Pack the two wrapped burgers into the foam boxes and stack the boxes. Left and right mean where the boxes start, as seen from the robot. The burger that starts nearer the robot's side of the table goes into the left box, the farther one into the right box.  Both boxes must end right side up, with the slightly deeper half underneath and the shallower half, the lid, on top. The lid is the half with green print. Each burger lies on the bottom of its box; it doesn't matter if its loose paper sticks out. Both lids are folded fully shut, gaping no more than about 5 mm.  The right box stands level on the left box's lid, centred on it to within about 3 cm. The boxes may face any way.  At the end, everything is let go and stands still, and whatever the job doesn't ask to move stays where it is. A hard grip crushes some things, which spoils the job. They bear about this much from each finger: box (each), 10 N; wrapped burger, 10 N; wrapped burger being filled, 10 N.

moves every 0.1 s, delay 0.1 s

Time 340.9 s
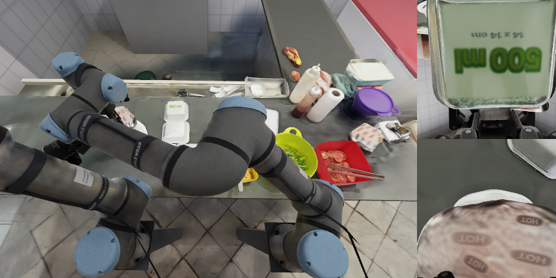C563 R403659351500600500564500423073 L388642338577497564436500577035

R497568496
R498571497
R499563497
R499555498
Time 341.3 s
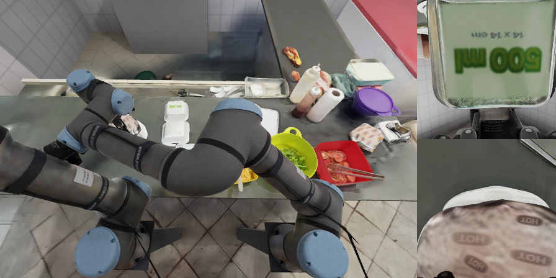C563 R402673350500600500564500423073 L388642338577497564436500577035

R500542498
R500531498
R500520498499500500508
R500513498499500500508
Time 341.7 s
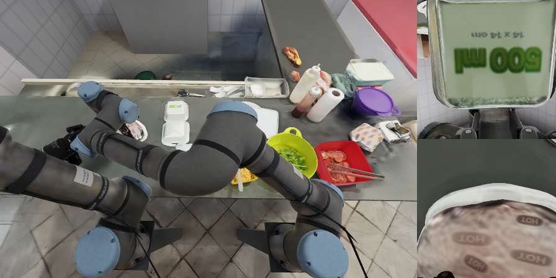C563 R402684350500600500564500423073 L388642338577497564436500577035

R500508498499500500508
R500506499500500500508
R500504499
R501504499
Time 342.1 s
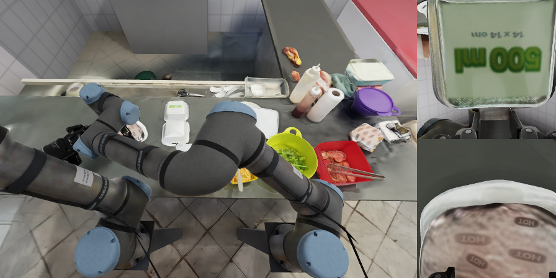C563 R402686350500600500564500423081 L388642338577497564436500577035

R500503499
hold
hold
hold
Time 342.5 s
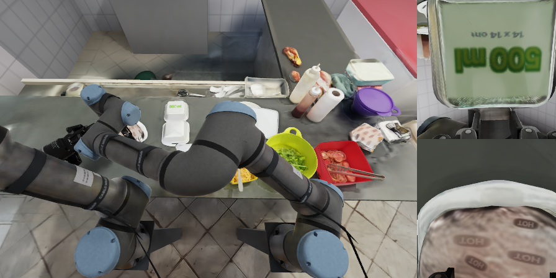C563 R402687350500600500564500423081 L388642338577497564436500577035

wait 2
R500495500
R500492501
R501480501
R501468502
R506448502500500500507
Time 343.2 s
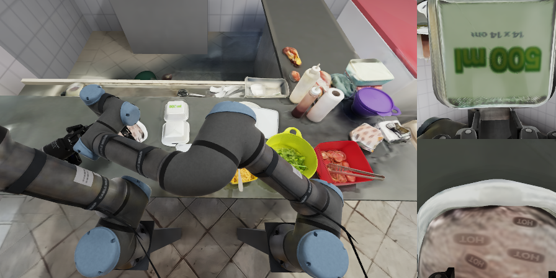C563 R402686349500600500564500423081 L388642338577497564436500577035

R512433503500500500507
R526421503500500500507
R539412503500501501507
R558409502 L503500503497500502500
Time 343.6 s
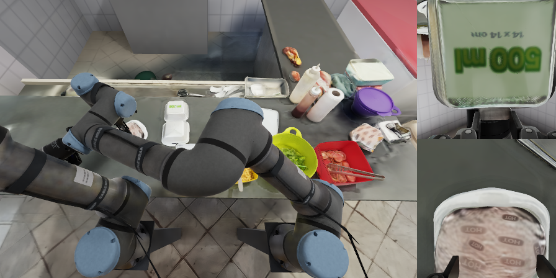C563 R405672350501600500564500423086 L388642338577497564436500577035

R574410501 L507500505495500505500
R587414499500500500500 L515501513490500512500
R595418498500499500500 L523503518485500518500
R603429498500496500500 L533508527478500527500
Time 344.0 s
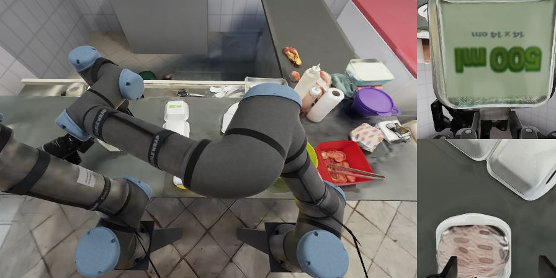C563 R418653350500600500563500422087 L388642339577501564436500577035

R608438498500494500500 L541513534473500534500
R613454499500491500500 L546521539468499540500
R617466499500488500500 L549527542465499544500
R620478499500486500500 L549538542462498548500
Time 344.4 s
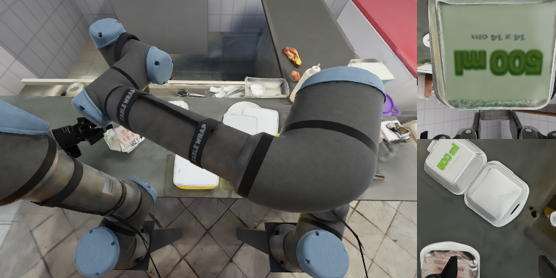C563 R446635350500600500567500425087 L398646346574535558438501578035

R622486499500484501500 L550547543459498553500
R623492499500483501500 L545557541458497556500
R624495499500482501500 L540564539457497559500
R624496498500482500500 L531565534460496557500
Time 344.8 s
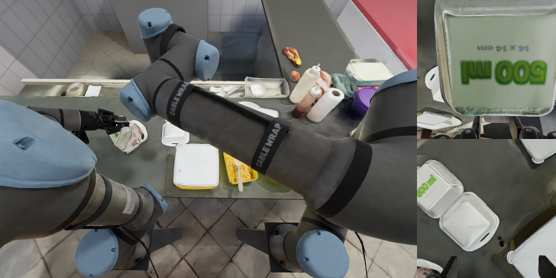C563 R475631350500600500576500435087 L410657354556574538440504580035

R624497498500481500500 L521561530465497553500
R624497498500481500500 L513550522473497543500
R624497498500481500500 L508541515479499534500
R624497498500482500500 L504529510485499524500
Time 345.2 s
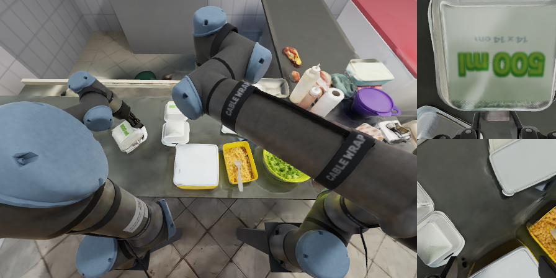C563 R504630349500600500585499447087 L416672360517598510437502578035

R623497498500482500500 L502521506490500516500
R623497498500482501500 L501513504494500510500
R623497498500482501500 L500507502496500505500
R624497498500481500500 L500504501498500503513
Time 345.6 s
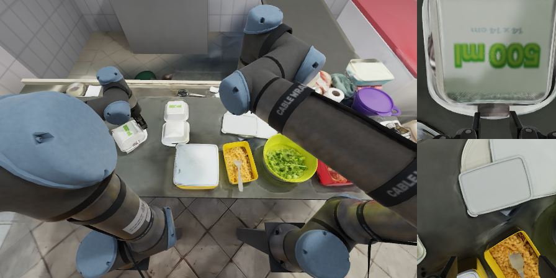C563 R534630349500600500592500461087 L417678362500600500437500577035

R624497497500481500500 L499501500499500501513
R624497497500481500500 L499501500500500501513
R624497497500481500500 L499500500500500501513
R624497497500482500500 L500496500
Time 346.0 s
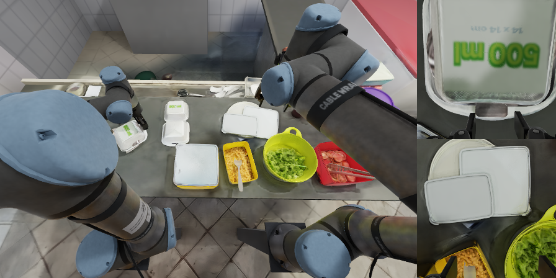C563 R564629349500600500597500476087 L417679362499600499437500577047

R624497497500482500500 L500492500
R624497497500482500500 L501482502500499500500
R624496497500482500500 L502473504
R624496497500481500500 L508466514500494500500
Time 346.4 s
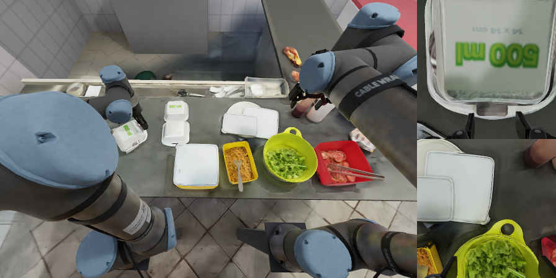C563 R594628349500600500600500491087 L417677362499600499437500577048

R624496497500481500500 L515463522500491500500
R624496497500481500500 L525467536500484500500
R625497498500481500500 L533473548501478500500
R625497498500482500500 L541482560501471499500
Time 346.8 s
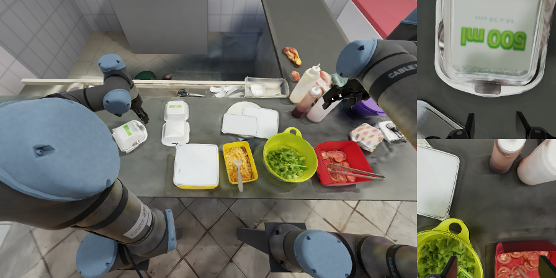C563 R619628349500600500600500505087 L419670365499600499433500574048

R625497498500482500500 L547490569501467499500
R625497497500482500500 L551495574501462499500
R625497497500482500500 L554498577501460499500
R622499497500482500500 L555500576500457500500
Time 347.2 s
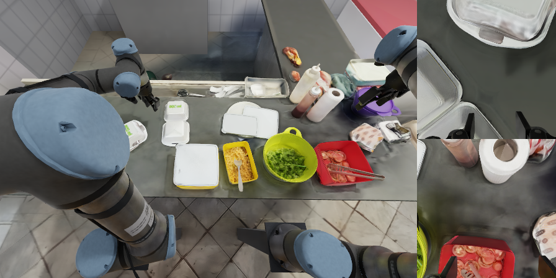C563 R653627349500600500597500522087 L430666382499600499414500552048

R620502497500482500500 L556502575500456500500
R607513497500484500500 L551509567500459500500
R595524497500486500500 L547515559501462500500
R572544497500489500500 L537520545501470500500
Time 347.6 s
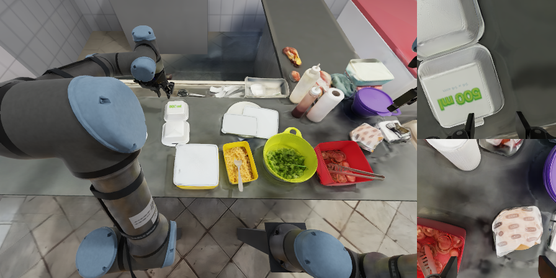C563 R681628349500600499593500536087 L443666400499600499402500519048

R554560498501492500500 L529524534501476500500
R535576498501495500500 L519523521500484500500
R521586499 L511521513500490500500
R510585498 L506515507500495500500
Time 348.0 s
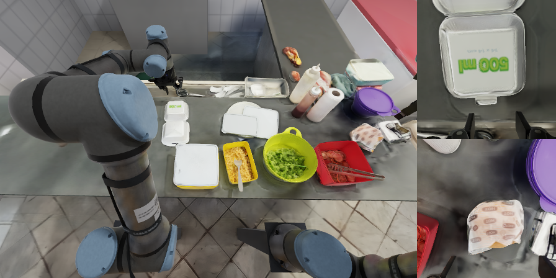C563 R695638348501600500590500543087 L450671409499600500400499498048

R505580498 L503510504
R502563498 L501505502
R501549498 L501503502
R500531499
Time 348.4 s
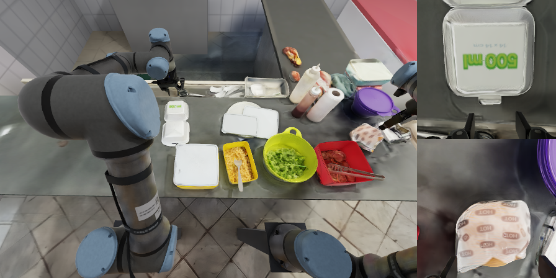C563 R698660348501600500590499544087 L452674410499600500400499494048

R500519499
R500510499
R500505499
R500502499
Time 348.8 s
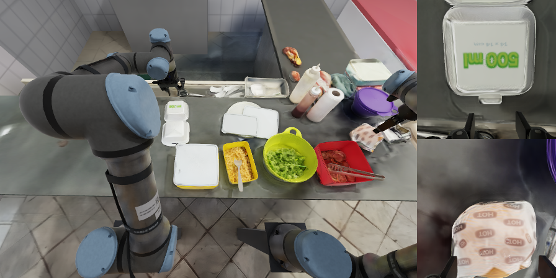C563 R698666348501600500590499544087 L452675410499600500400499494048

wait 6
R501502499 L500503500
R501504498500501500500 L500506500
R501512496 L501514501
R501520495500503500500 L502522502
R502532494499503500500 L502531502
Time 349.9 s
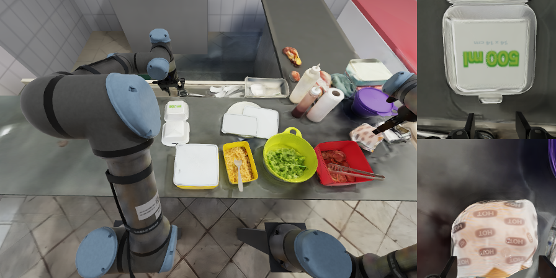C563 R698667347500600500590500544087 L452676411499600500400499494048

R502541494499503500500 L502537502
R501547495 L502537501
R501551497 L501535500
R501547498 L501527500
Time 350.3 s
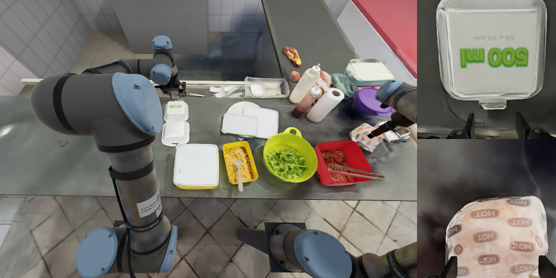C563 R698676346500600500591500542087 L453683412499600500400499494048

R500542499 L501520499
R500531499 L500513499
R500523499 L500508499
R500514499 L500505499
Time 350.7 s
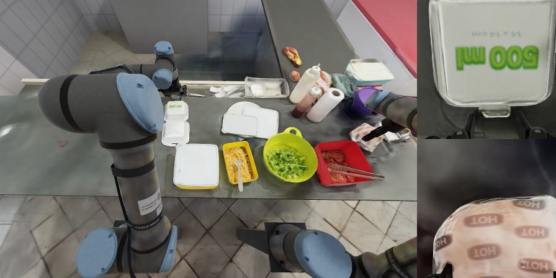C563 R698686346500600500591500541087 L453688412499600500400499494048

R500508500 L500503499
R501505500 L500503499
R501503500 L500502499
hold
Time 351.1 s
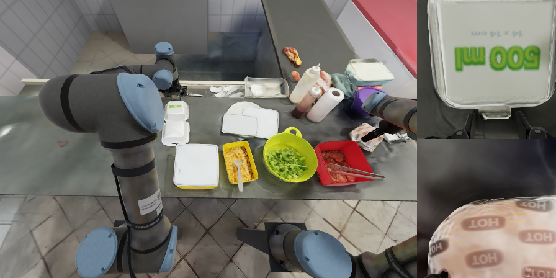C563 R698689346500600500591500541087 L453689412499600500400499494048

hold
hold
hold
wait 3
R500499500501500500485 L500500500500501500487
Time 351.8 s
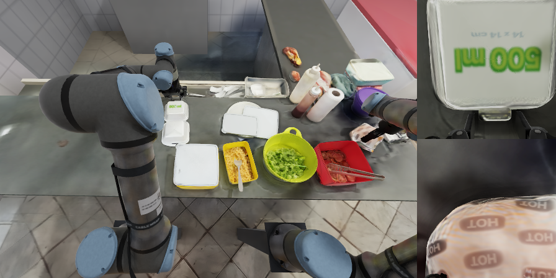C563 R698689346500600499591500541087 L453689411499600500400499494048

R499499500501500500485 L500500500500501500487
R499499500501500500485 L500500500500501500487
hold
R499499500500500500493
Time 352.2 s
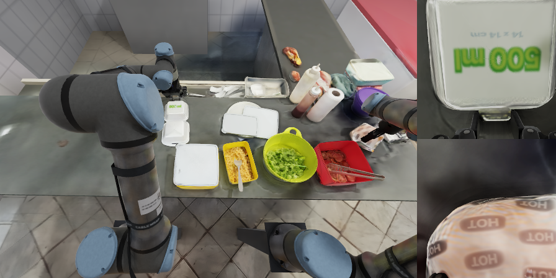C563 R698689346500600500591500541076 L453689411499600500400499494036

hold
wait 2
R500497500
R500493500
R500480500 L500497500
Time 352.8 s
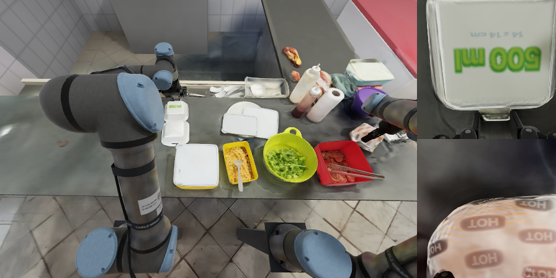C563 R698689346500600500591500541073 L453689411499600500400499495035

R501468501 L500494500
R501447501 L500487500
R501431501 L500481500
R501415501 L500478501
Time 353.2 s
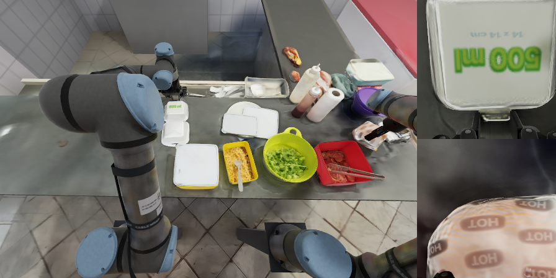C563 R698682345500600499591500541073 L453689411499600499400499495035

R501403501 L500479502
R501397501 L500484502
R501394501 L500489502
R500403501 L500492501
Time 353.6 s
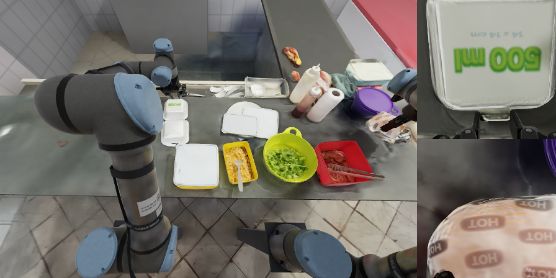C563 R698661346500600499591500541073 L453685411499600499400499495035

R500412500 L500495501
R500431500 L500496501
R500447500 L500498501
R501465501
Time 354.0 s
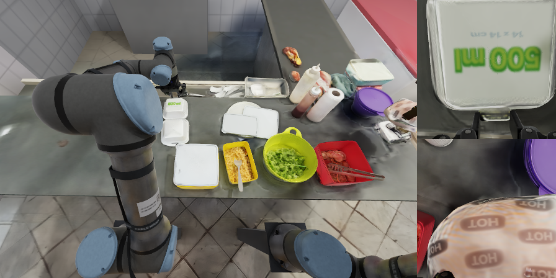C563 R698640346500600499591500541073 L453683411499600500400499495035

R501478501
R501488501
R501493501
R501496501
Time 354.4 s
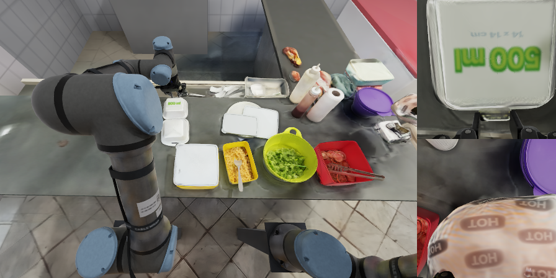C563 R698633346500600499591500541073 L453683411499600500400499495035

R501497501
hold
hold
hold
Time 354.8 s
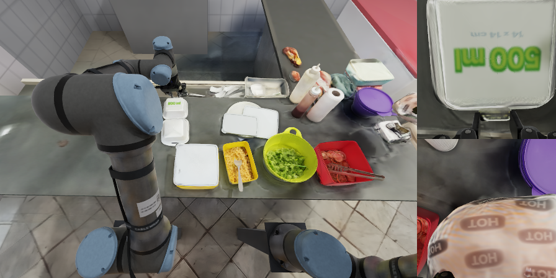C563 R698632346500600500591500541073 L453683412499600500400499495035

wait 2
R496497500 L500496500502500500500
R491493500 L500491500505500500500
R477486500500502501500 L500478501512500500500
R464481500500503501500 L500464501518500501500
R442478500500506501500 L500446501526500501500
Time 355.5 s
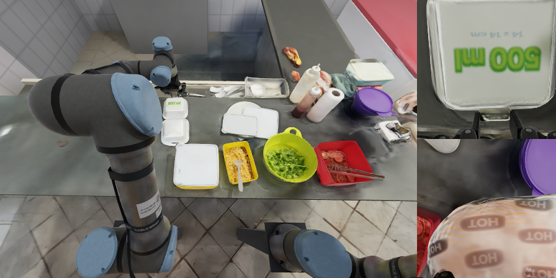C563 R696630346501600500591499541073 L453681412499600504400500495035

R424477501500508501500 L500432501532500502500
R405482501500512500500 L500420499536500502500
R392488501500515500500 L500412498538500502500
R383494500500517500500 L500408496535500502500
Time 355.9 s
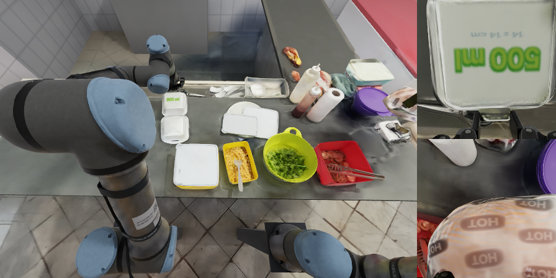C563 R680625347500600500594500535073 L453667412498596528400500495035

R379497500500518500500 L500406495532500502500
R377500500500518500500 L501407492527503501500
R376501500499519500500 L501408490523506501500
R375501500499519500500 L502412484521514500500
